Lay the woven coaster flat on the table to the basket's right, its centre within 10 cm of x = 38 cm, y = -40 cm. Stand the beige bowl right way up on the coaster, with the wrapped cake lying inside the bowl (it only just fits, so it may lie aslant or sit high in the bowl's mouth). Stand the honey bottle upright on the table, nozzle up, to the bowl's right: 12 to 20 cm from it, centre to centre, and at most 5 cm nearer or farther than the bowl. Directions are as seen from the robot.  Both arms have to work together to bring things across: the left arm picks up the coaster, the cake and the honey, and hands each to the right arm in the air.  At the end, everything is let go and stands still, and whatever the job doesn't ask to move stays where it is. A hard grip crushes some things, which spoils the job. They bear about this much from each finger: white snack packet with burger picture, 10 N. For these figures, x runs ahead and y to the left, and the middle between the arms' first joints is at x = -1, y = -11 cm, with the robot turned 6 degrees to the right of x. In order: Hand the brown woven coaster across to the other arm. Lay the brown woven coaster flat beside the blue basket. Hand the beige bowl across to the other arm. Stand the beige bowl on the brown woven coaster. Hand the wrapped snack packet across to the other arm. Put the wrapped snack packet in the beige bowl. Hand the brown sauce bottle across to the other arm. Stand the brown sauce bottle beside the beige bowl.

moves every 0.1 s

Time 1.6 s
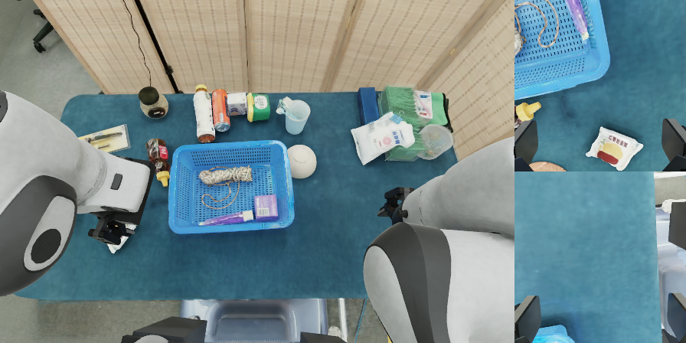C568 R560633269500600499492499400085e550547152 L440629283500600504485504401085e425548164

R489501506502496501490 L488502506500493500500
R477503513504491502490 L476505513500486500500
R469505516505490503482 L468507517499484500491
R471506516504490504490 L471507517499484500491
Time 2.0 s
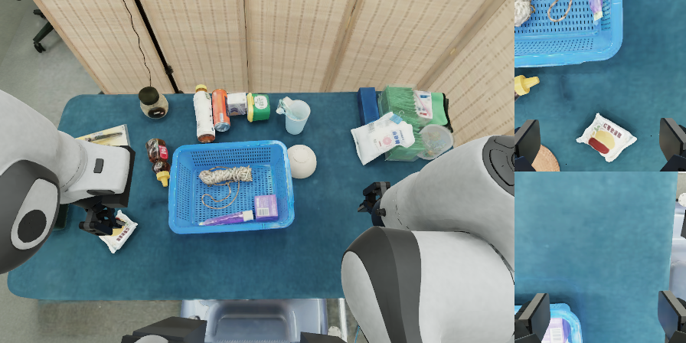C568 R551634274497600504504504400068e552546153 L430631288500600503505503400079e427546168

R473504516504490504481 L473505516500484500495
R472504517504490503489 L472505516500484500500
R470504517505489503480 L471506516499484500492
R470504517505489503489 L472506517499484500491
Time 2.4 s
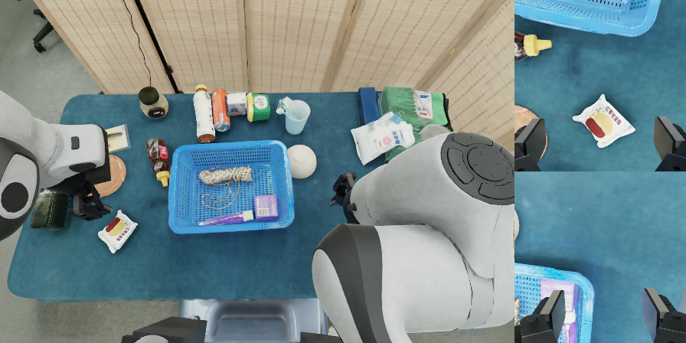C568 R539635280492599510519512403048e554544158 L419634294500600503529503404071e429543176

R471504516504490504479 L472506517500484500493
R471504516504490504488 L472506515500484500500
R471504517505489504479 L471506515500484500487
R471504517505489503488 L472506517499484500487
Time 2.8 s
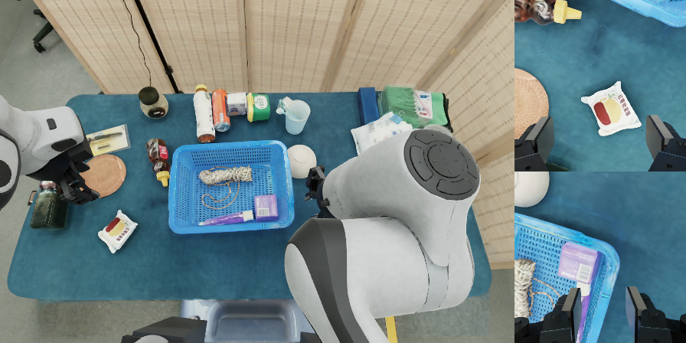C568 R526636287485598515534520408028e556542165 L407636301500600503552503414060e430540186

R471504517504490503479 L471506517499484500491
R471504518504490503487 L472506516499484500500
R471504517505489504478 L471505516500484500500
R471504516505489504486 L472505516500485500500
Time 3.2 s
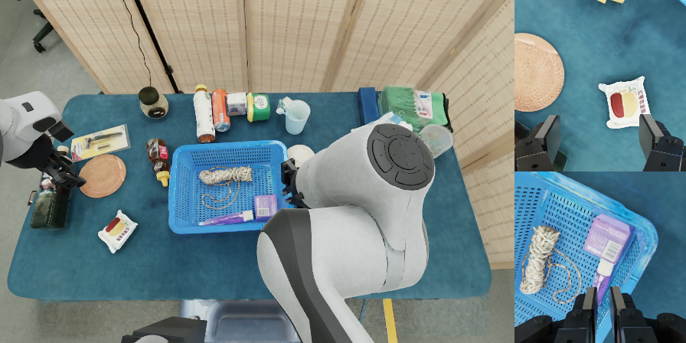C568 R514638293478596519547528416007e556540173 L395638307499600502571502429055e428539196

R471504516504490504489 L472506516499485500500
R471504518504490503500 L472507516499484500500
R471504518504489503500 L472506517499484500500
R471504517505489504500 L472506517500484500500
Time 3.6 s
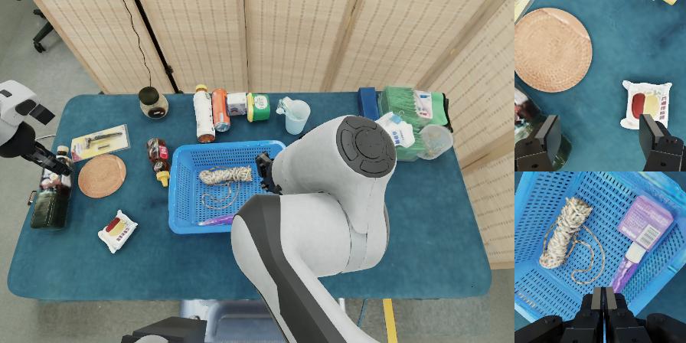C568 R502639300470593521558535427001e554539183 L383641313499600501586502449055e425540207

R471503517505489504500 L473506516500484499500
R471504517505490504499 L472506516500484499500
R470504517504490503499 L472506516499484499500
R470504517504489504499 L474505516499485500500
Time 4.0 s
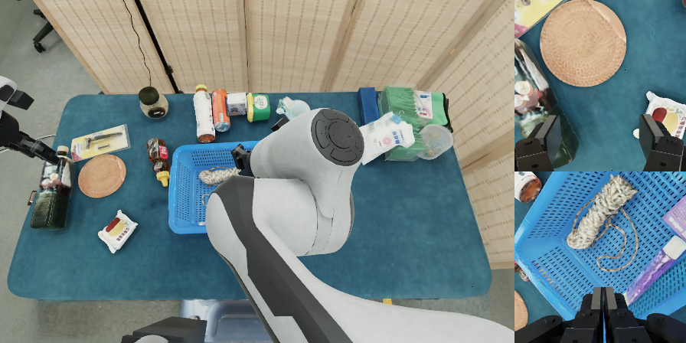C568 R490641306463590522567543439001e551539192 L371644320499600501596501471055e421541217

R471504517504489504499 L478505514499487500500
R471504518505489504499 L480504512500488500500
R471504517505490503499 L482504510500490499500
R470503517505490503499 L484504509500491499500
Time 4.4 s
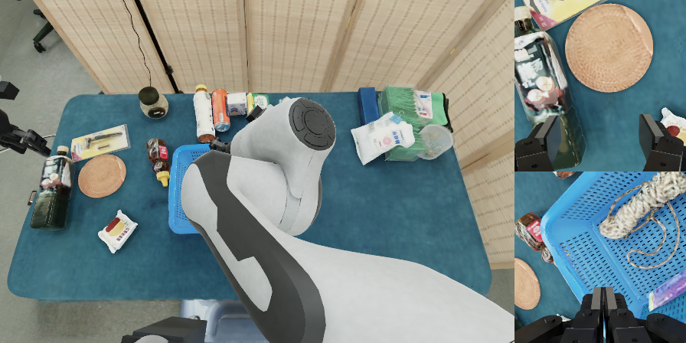C568 R478642313455587522573550454001e546541201 L363645324499600501599501487055e417543224

R483502511502494502499 L491502506499495499500
R485502510502495502499 L494501504499496500500
R485502508503493502499 L495501504500496500500
R481502510503494503499 L493502504500496500500
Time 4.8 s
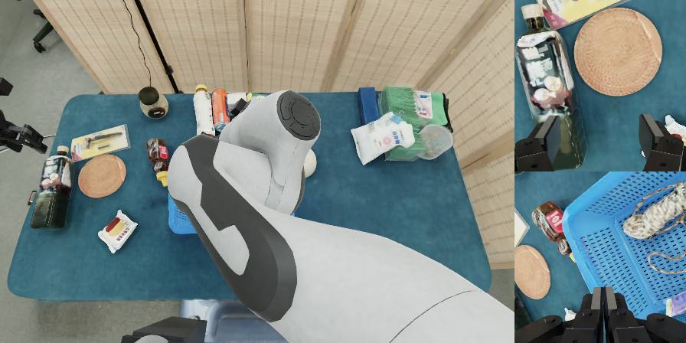C568 R471643317450584521576554463001e542542206 L360646326499600500600501494055e416545226

R489504507501497501499 L495502503
R492502506501497501499 L496501503500498499500
R491500504501496501499 L497501502
R490501505501497501499 L496501502500498500500
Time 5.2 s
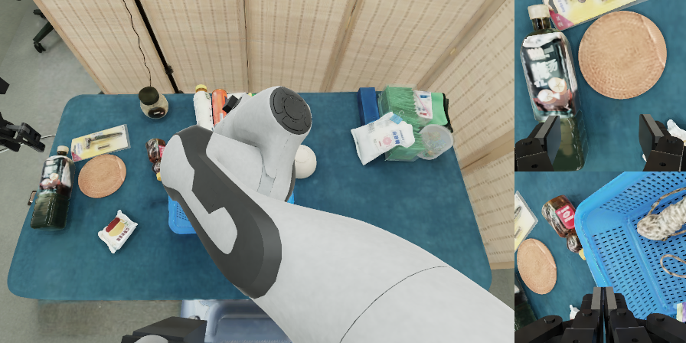C568 R467643319448583520577555467001e540543209 L358646327500600500600500497055e415545228

R492503505501498501499 L497502502
R493502505501498501499 L497501503499498500500
R493501504501497501499 L497501502
R493501505501497501499 L496501502499498500500
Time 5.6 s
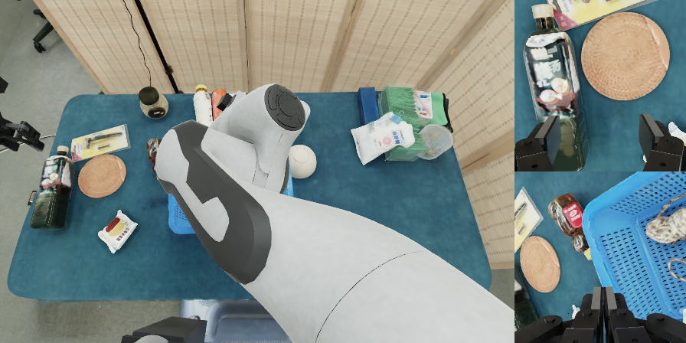C568 R464644320447582519577557471001e539544211 L357646328500600500600500499055e415546229

R494501503 L497501501
R497501502
hold
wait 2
R490508496500501500499 L500513504501505501500
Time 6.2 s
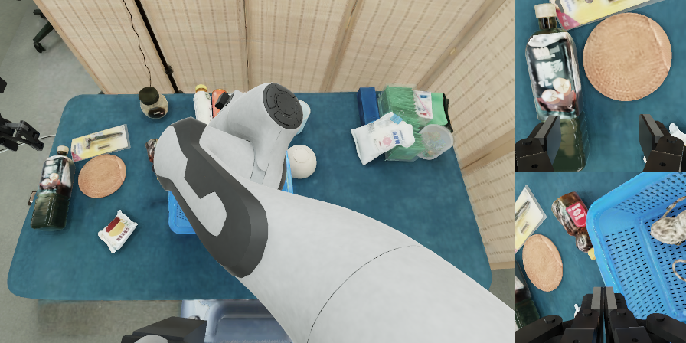C568 R463644321446582519577557471001e538545212 L357647328499600500600501498055e414546230

R481515491500503499499 L500524507501511502500
R475521489500504498499 L501533509501513503500
R475520488500504498499 L500531509501513503500
R478518490500504499499 L500527508502513503500
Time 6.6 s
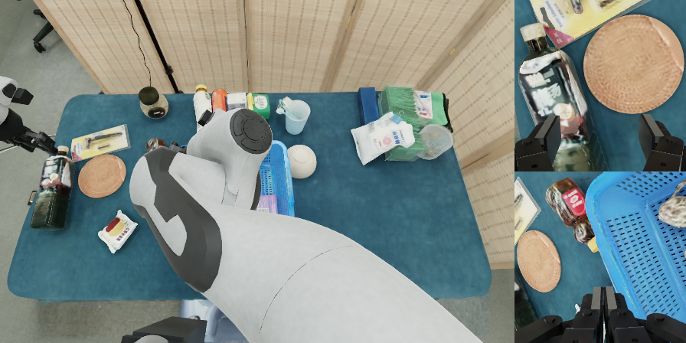C568 R453652316448583521576556467001e533547215 L357659332496600501598504479055e413549235

R478518490500505499499 L500528507501513502500
R477519489500505499499 L500530507501513502500
R476518489500504498499 L499529509501513503500
R479516491500504498499 L499528509502513503500
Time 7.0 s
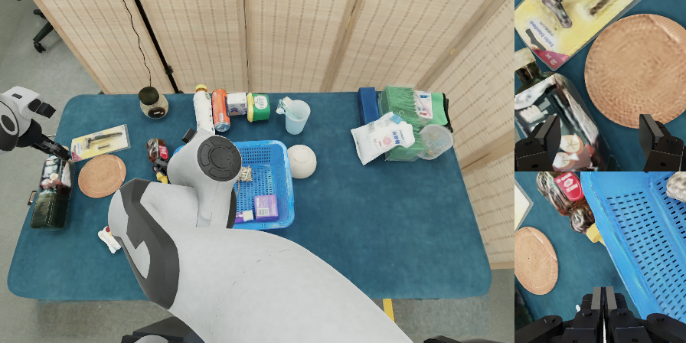C568 R443659311451584524575554462001e528549217 L357671335493600504592508461055e411552241

R481515492500503499499 L500528508502513503500
R490508497 L500517504501508501500
R492506498500502500499 L500515503501506501500
R492504498 L500513505501508502500
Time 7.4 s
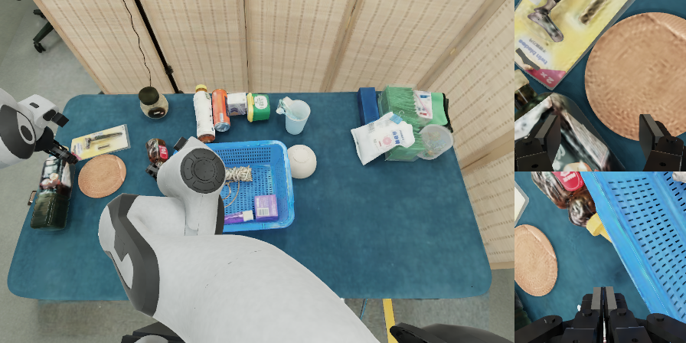C568 R439663309452584525574554460001e525551218 L357679337491599506585511449055e410555245

R490508495500502499499 L500518506501508502500
R494506498 L500514503500504501500
R497503500 L499507503500504501500
R497501500 L499505503501505501500
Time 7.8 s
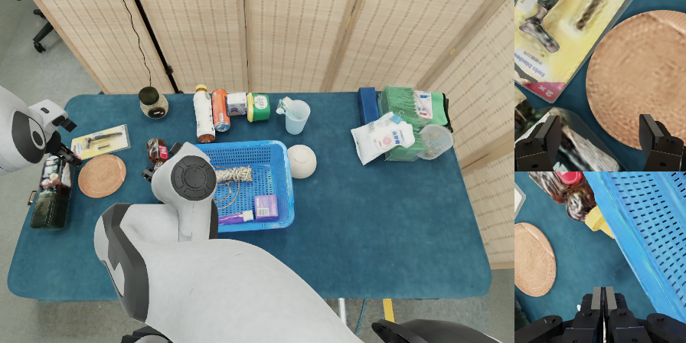C568 R436665308453585526574553459001e522552219 L357684339490599507580513441055e409558248

R496503498 L500509502501504500500
R495504498 L500510502501503500500
R496503499500501499499 L500507502500503500500
R496502499 L501505503500503501500
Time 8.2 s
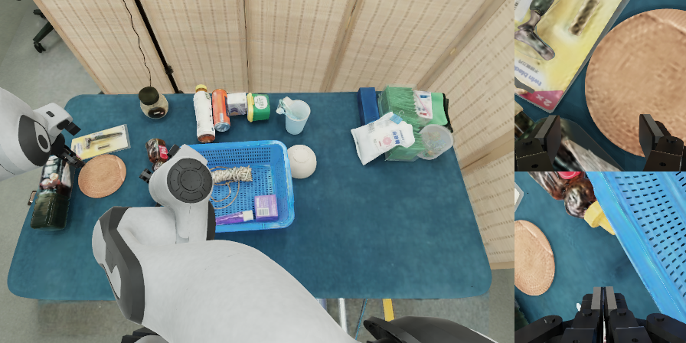C568 R435666307454585525574553458001e521553219 L357688339490599508578513438055e408559249

R496502499 L500507503500503501500
R498502500 L499505502
L500502501
hold
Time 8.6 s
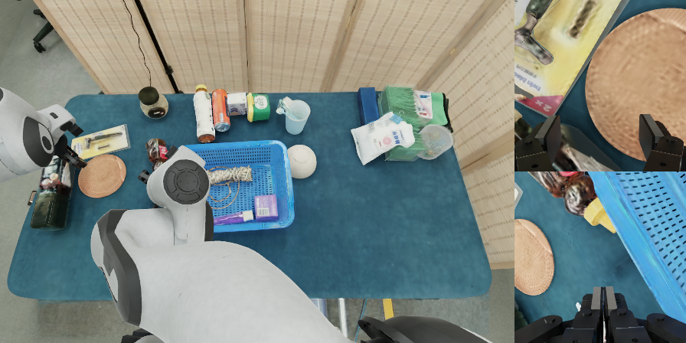C568 R434667307454585526574553458001e521553219 L357689340489599508576514437055e407560250

hold
hold
hold
L500510499
L500520499
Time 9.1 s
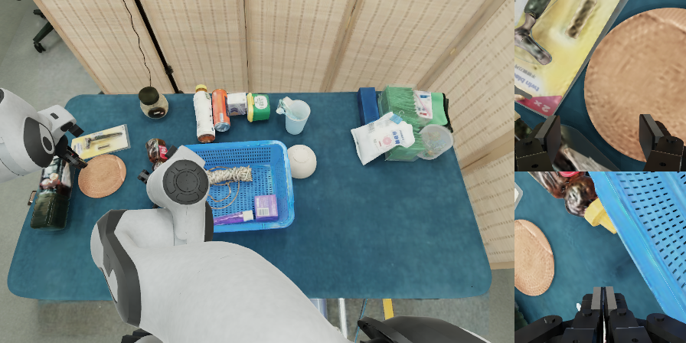C568 R434667307454585526574553458001e521553219 L357693339489599508576513437055e407561251

L500526500
L499523501
L499512502
L499509502
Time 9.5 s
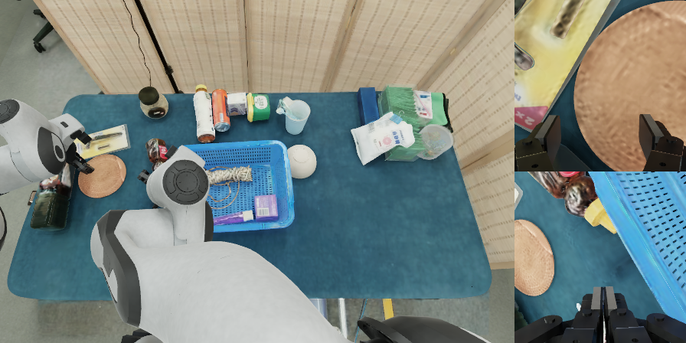C568 R434667307454585526574553458001e521553219 L357699339489599508576514437055e406565255

L500510502
L500512501
L500507501
L499504501
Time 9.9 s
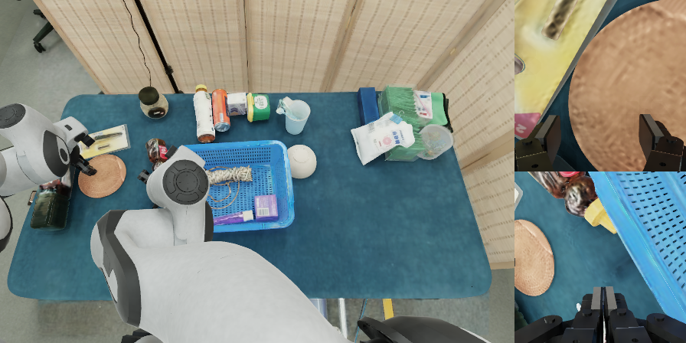C568 R434667307454585526574553458001e521553219 L357703339489599508576514436055e405567256

L499505501
L500506501
L500506502
L499504502
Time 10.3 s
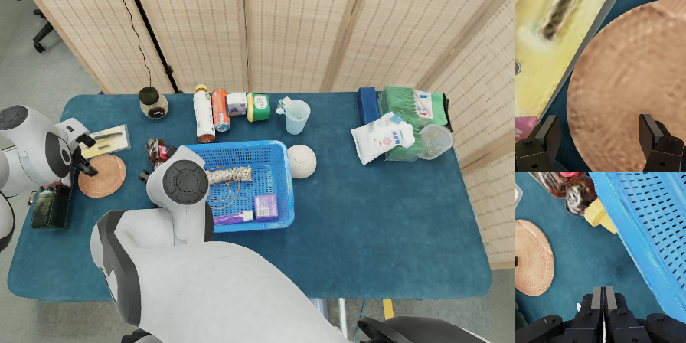C568 R434667307454585526574553458001e521553219 L357704339489599508576514436055e405568257

L499504501
L499506501
L500504501
L500503501
L500503501
L500503501
L500503501
L500503501
L500503501
L500503501
L500503501
L500503501
L500503501
L500503501
L500503501
L500503501
L500503501
L500503501
L500503500
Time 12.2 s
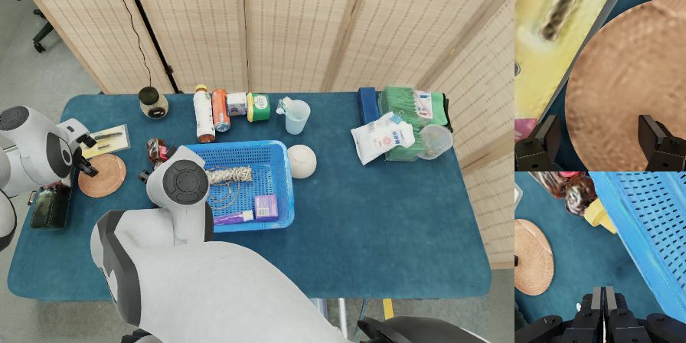C568 R434667307454585526574553458001e521553219 L357705340489599508576514437055e405568257

L504502499
L507501498
L512499496
L514498495
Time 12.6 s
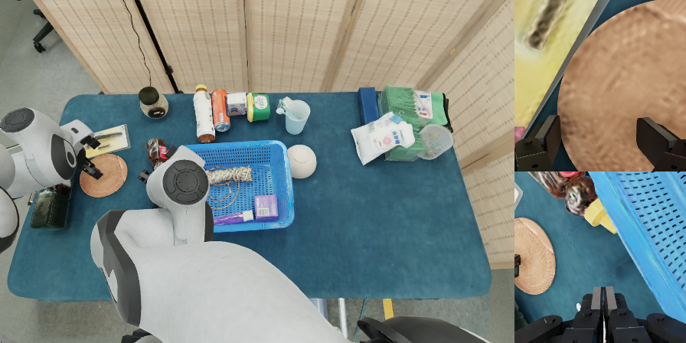C568 R434667307454585526574553458001e521553219 L360706339489599509576514437055e406568258

L515498494
L515498493
L517499493
L518499493
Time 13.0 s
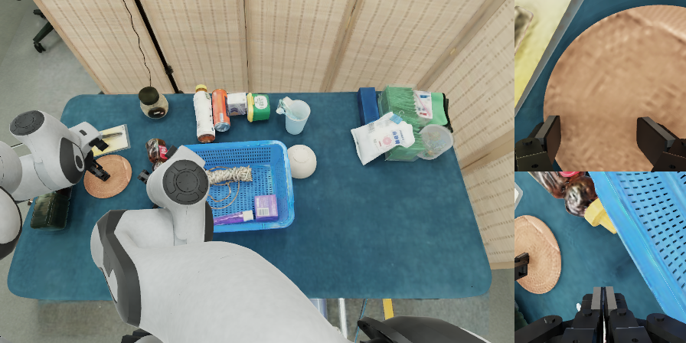C568 R434667307454585526574553458001e521553219 L368706337489599509576514437055e409565256

L517498493
L517498492
L517498492
L517499493
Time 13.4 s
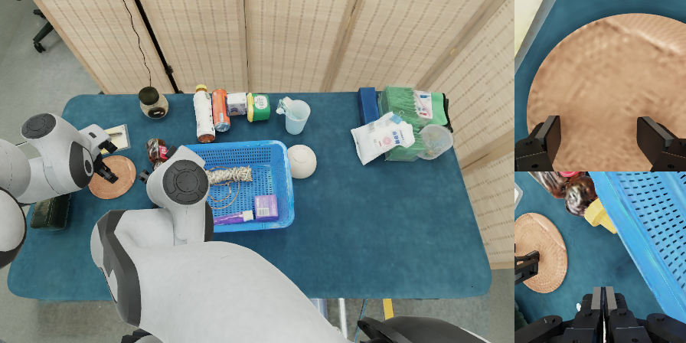C568 R434667307454585526574553458001e521553219 L374706335489599509576514437055e412563255

L509493495
L501486497
L496481499
L497481499
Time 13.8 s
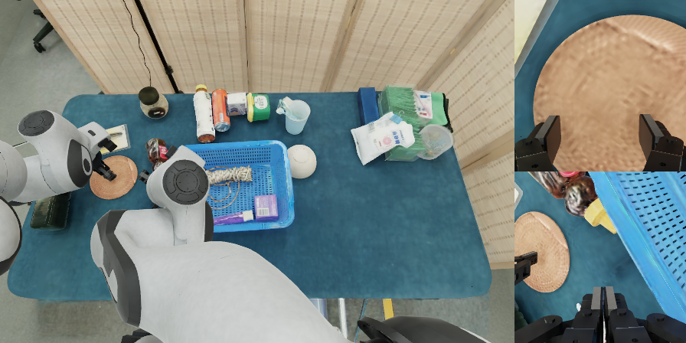C568 R434667307454585526574553458001e521553219 L375701335489599509576514437055e413561253

L490480501
L479477504
L472473506
L474473507
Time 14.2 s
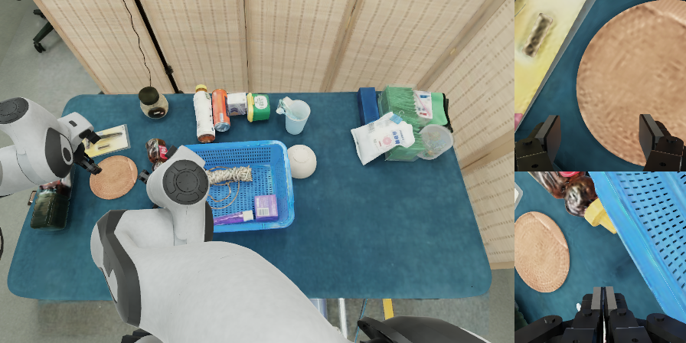C568 R434667307454585526574553458001e521553219 L366692337489599509576514437055e412558250

L489485504
L498495500
L503501498
hold
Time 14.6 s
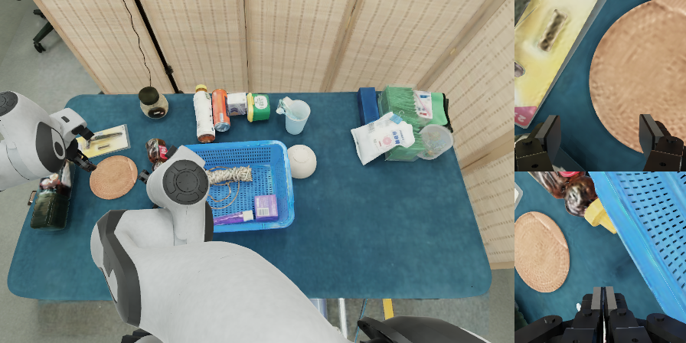C568 R434667307454585526574553458001e521553219 L365690337489599508576514437055e411558249

L500498500
L500498499
L500498499
hold
hold
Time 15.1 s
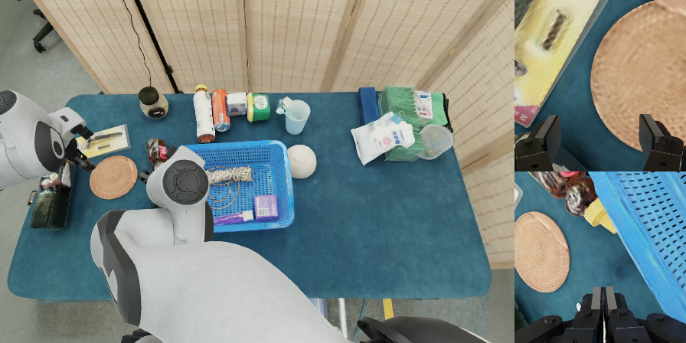C568 R434667307454585526574553458001e520554219 L364690337489599508576514437055e411558249

hold
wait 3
R492508501500502500499 L501504500497501496500
R483517503500504500499 L501507500494502492500
R477523504501505500499 L499509503492502490500
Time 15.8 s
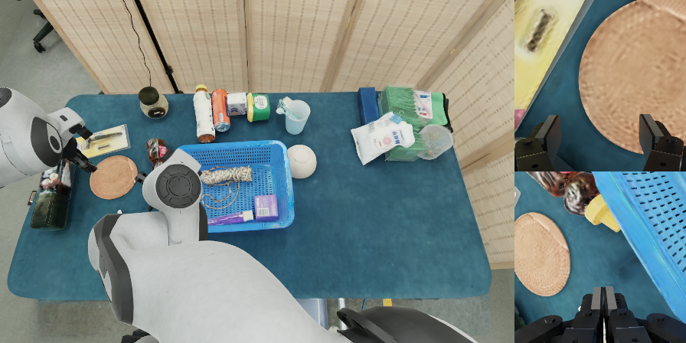C568 R429671307455585527572553455001e517556221 L365691337496600503576505435055e409560250

R478522506501504500499 L498509504492502490500
R480518506500504500499 L501509503491502490500
R479517506500504500499 L501508503492501490500
R478520505500504500499 L499504503495500494500
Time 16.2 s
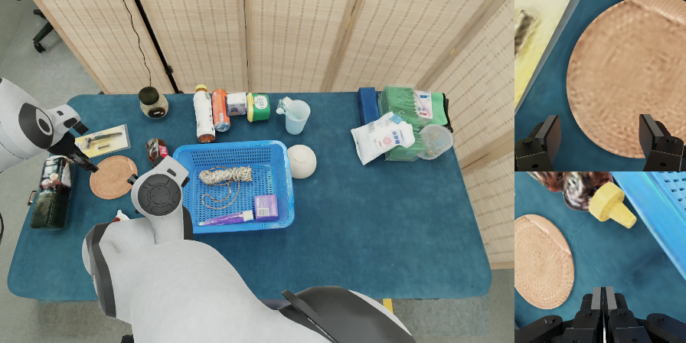C568 R421680309457585530570553451001e507564224 L365695337509599491574487434055e405565255

R477521504500504500499 L499502502
R479520506500504500499
R479518507500504500499
R488511504
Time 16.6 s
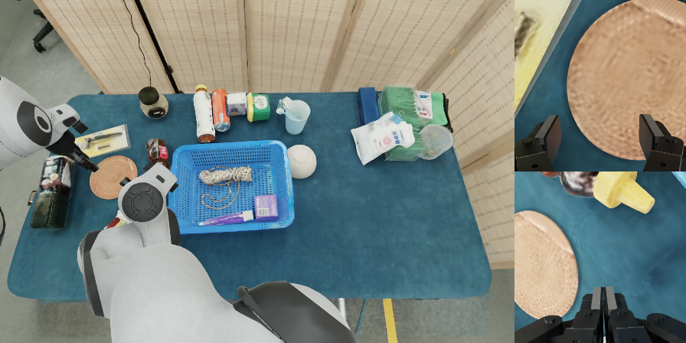C568 R412688311459585533567553448001e499573224 L365695338510599490574486434055e404566255

R489510503500502500499
R490509503500503500499
R486512503
R491509501
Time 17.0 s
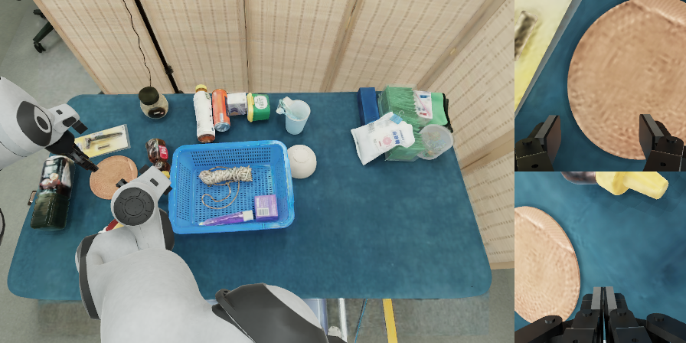C568 R407693311460585534566553446001e494579224 L365695338510599490574486434055e404566255

R495505503500502500499
R497503504
R494506501
R494506501500501500499
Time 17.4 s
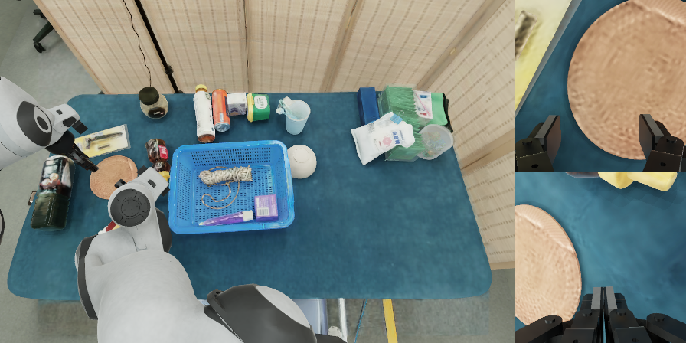C568 R405695312460585535564553445001e491582223 L365695338510599490574486434055e404566255

R495504502
R495504502500502500499
R495506501
R497504501
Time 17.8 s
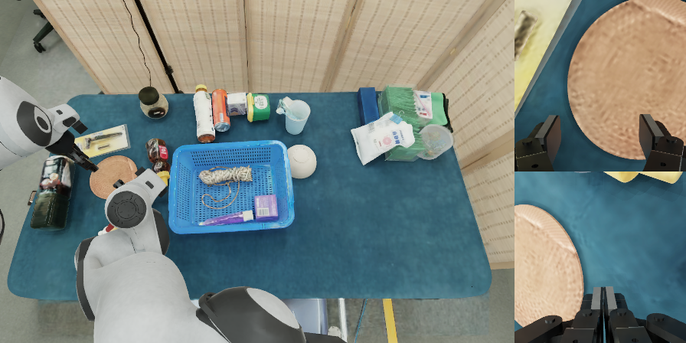C568 R403696312461585536564553444001e490584223 L365695338510599490574486434055e404566255

hold
hold
hold
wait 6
R499506503 L500510500
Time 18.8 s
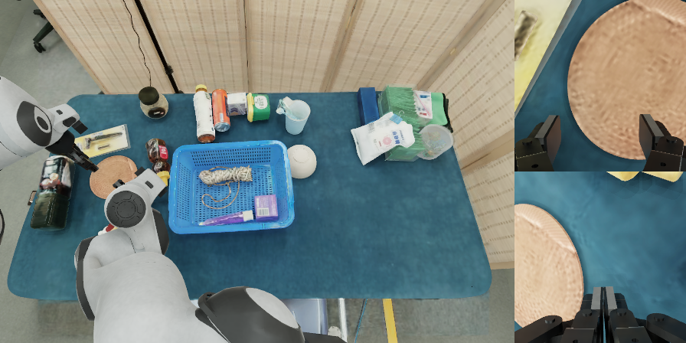C568 R403697313461585536564553444001e489585223 L365695337510599490574486434055e404567255

R497512504 L500518500
R496512504 L500517501
R495512505 L500513502
R495509504 L499508502
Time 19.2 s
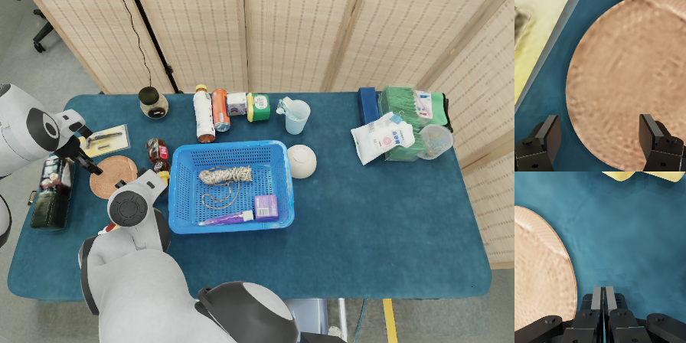C568 R402701314461585536564553444001e488589224 L365701337510599490574486434055e403569258

R496510505 L499510501
R498508503 L499511501
R498504501 L500508502
R498502500 L500504502
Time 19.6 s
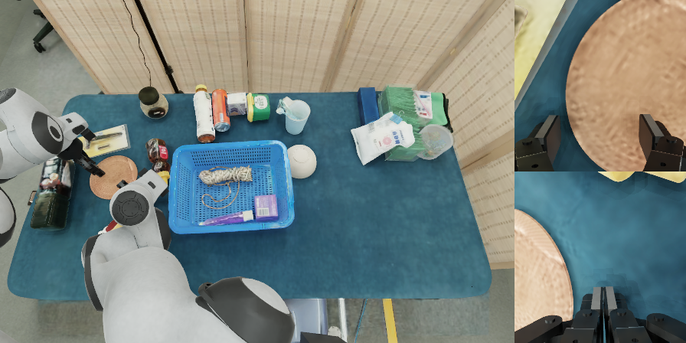C568 R402704315461585535564552443001e488591225 L365704337510599490574486434055e402571259

R498503501 L500505502
R499504501 L500505501
R499504501 L500506501
R499504501 L500506501
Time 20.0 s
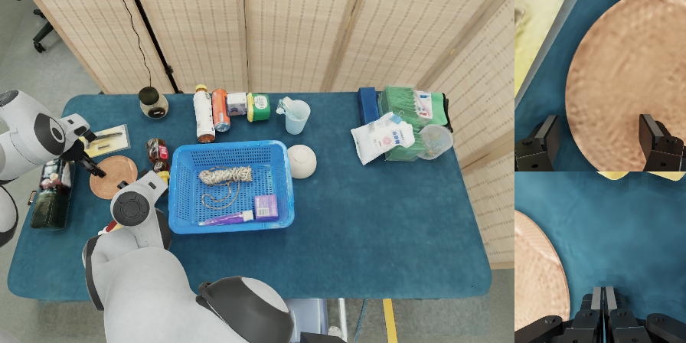C568 R402705315461585535564552443001e488591226 L365706337510599490574486434055e402572259

R498504501 L500504502
R498504501 L500503502
R499504501 L500503501
R499504501 L500503501
R499504501 L500502501
R499504501 L500502501
